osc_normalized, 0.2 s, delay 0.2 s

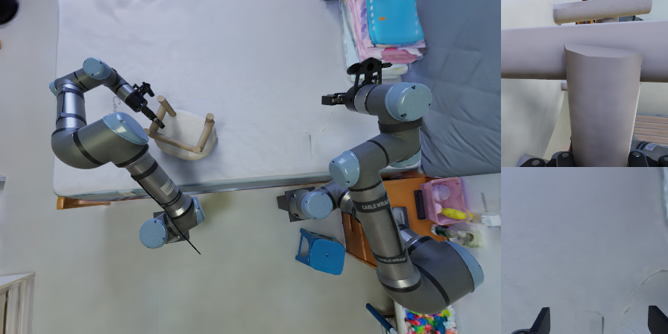R 375 -407 941, 48 -2 -88, -2 -100 1, 88. L 472 284 669, -77 -61 -19, -12 -15 98, 35. Camera 95 -31 1598, 13 -6 -99, -16 -99 4

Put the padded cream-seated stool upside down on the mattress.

[0.000, 0.000, 0.000, 0.000, 0.000, 0.000, -1.00, -0.004, 0.001, -0.013, 0.000, 0.000, 0.000, 1.00]
